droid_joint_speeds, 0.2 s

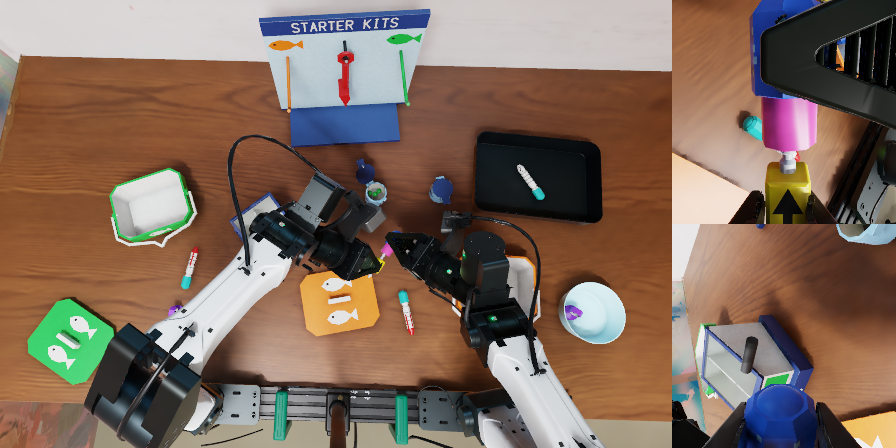R joints 13 70 28 4 -33 59, 299 -95 146, 54 67 -51, -20 -49 -85, 24. L joints -33 100 67 -36 45 -9, 257 -53 141, -15 -73 -67, -49 -53 69, 15. Camera 145 6 874, 25 1 -97, 3 -100 0

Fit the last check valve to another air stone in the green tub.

[-0.02, 0.01, -0.02, 0.04, -0.05, -0.01, 1.00, 0.00, 0.10, 0.15, -0.05, 0.00, 0.00, 1.00]
